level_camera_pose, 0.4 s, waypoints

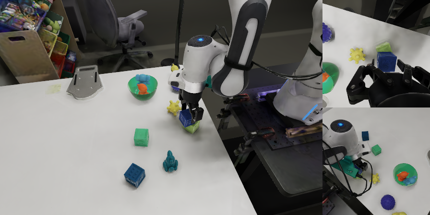R 113 632 530, 0 100 0, 42 0 -91, 77. Camera 726, 0 74 67, 100 0 0
R528658383500600500542500409077

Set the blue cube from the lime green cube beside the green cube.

R528659383500600500541500409078
